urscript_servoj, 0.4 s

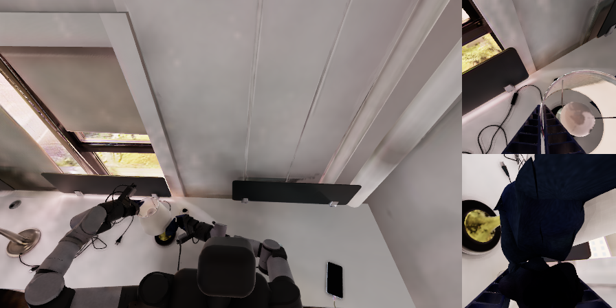R joints -58 -11 66 -80 162 -18 49, 403 281 190, 33 89 -31, 42 15 90, 54. L joints 98 97 95 -102 -38 -37 -38, 422 437 365, 69 -30 -66, -49 -87 -11, 6. Camera -79 -41 1293, 68 3 -73, 5 -100 0
servoj([-1.0176, -0.1960, 1.1436, -1.3948, 2.8267, -0.3153, 0.8597]) # right
rq_move(121) # right
servoj([1.7191, 1.6866, 1.6551, -1.7798, -0.6620, -0.6469, -0.6674]) # left
rq_move(240) # left

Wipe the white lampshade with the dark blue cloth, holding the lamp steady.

servoj([-1.0153, -0.1893, 1.1472, -1.3864, 2.8297, -0.3006, 0.8567]) # right
rq_move(216) # right
servoj([1.7195, 1.6890, 1.6552, -1.7785, -0.6602, -0.6583, -0.6654]) # left
rq_move(255) # left
